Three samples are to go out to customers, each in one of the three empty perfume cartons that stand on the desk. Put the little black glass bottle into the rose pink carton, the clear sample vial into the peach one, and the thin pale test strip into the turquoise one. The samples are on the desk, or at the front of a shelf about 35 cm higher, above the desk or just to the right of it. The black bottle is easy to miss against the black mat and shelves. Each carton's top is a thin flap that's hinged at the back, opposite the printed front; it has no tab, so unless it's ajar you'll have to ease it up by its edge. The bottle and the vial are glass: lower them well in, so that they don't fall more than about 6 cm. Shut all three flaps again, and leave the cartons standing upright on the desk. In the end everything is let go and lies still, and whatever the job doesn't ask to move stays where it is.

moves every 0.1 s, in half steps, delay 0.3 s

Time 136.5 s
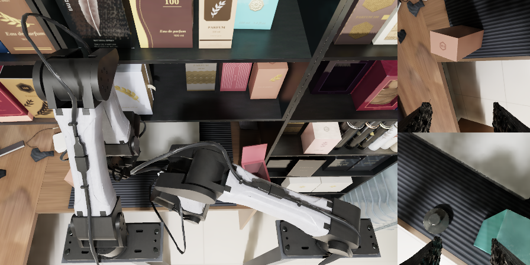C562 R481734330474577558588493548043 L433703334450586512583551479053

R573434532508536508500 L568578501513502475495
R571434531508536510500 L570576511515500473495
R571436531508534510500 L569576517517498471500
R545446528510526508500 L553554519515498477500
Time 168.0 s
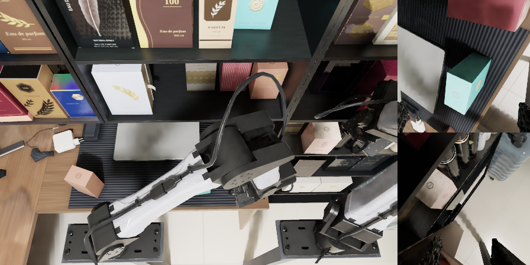C562 R614676343537588530555505417043 L530717330482588543524546415093

L504480508
L494492502
L492502496
L492506494
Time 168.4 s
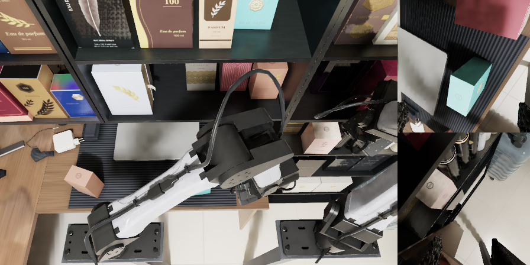C562 R614676343537588530555505417043 L531714331484588544526547416093

L496504496
L496504496
L496504496
L496502498
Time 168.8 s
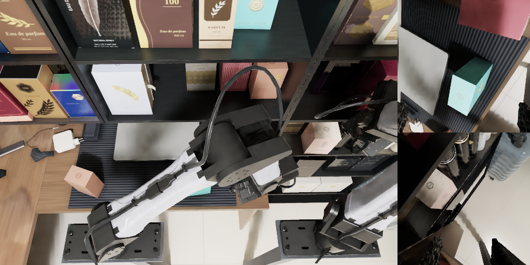C562 R614676343537588530555505417043 L531713331485589544528546416093

L496502498
L496502498
L496502498
L496502498
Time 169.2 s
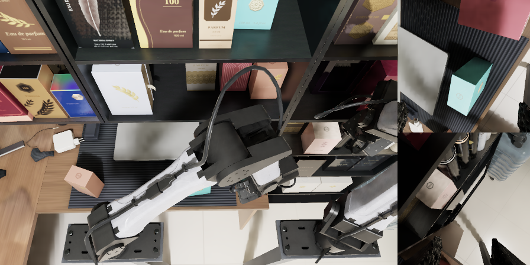C562 R614676343537588530555505417043 L531713331485589543528546416093

L496502498
L496502498
L496502498
hold
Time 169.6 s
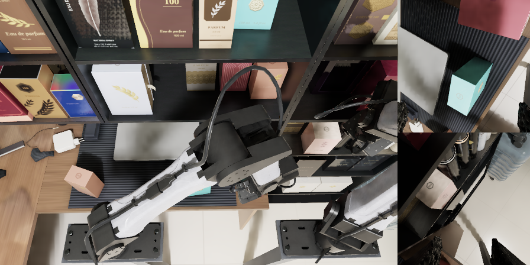C562 R614676343537588530555505417043 L531713331485589543528546416093

hold
hold
hold
hold
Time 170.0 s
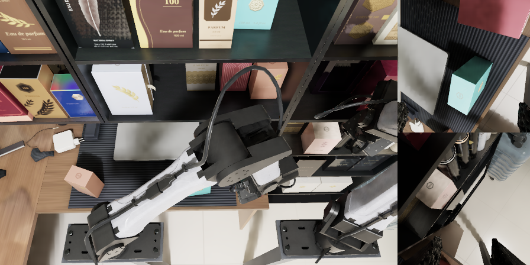C562 R614676343537588530555505417043 L531713331485589543527546415093

done
